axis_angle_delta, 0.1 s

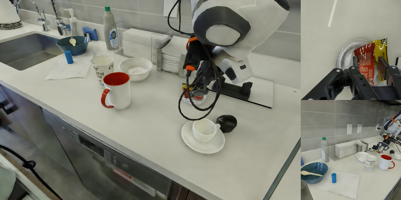R 571 -311 43, 18 40 -90, 93 24 29, 39. Camera 66 -431 398, 66 40 -63, 51 -86 0

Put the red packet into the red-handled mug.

position: 0.2 0.1 -1.4; rotation: -0.61 -0.61 0.51 1.9; gripper: 3.9
